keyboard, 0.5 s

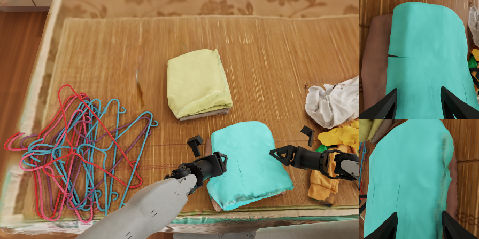R 357 835 259, -67 64 37, 71 71 7, 50. L 156 835 235, 61 63 47, 69 -72 6, 49. Base. Head 0 65. Camera 914, 3 91 42, 100 -3 0

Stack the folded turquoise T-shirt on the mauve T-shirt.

R> d2 f1 s3 l1 L> d5 r5 l1
